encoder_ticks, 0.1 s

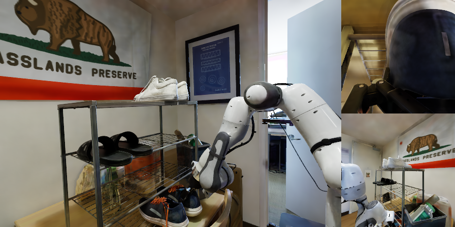R joints -15 33 9 -134 4 198 -12, 618 -59 93, 51 -1 -86, 4 100 1, 83. Camera 141 700 608, 60 -80 -5, -80 -60 -3
1881,2423,2154,520,2097,4297,1914,83

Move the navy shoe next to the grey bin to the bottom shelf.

1899,2426,2139,523,2107,4301,1910,88
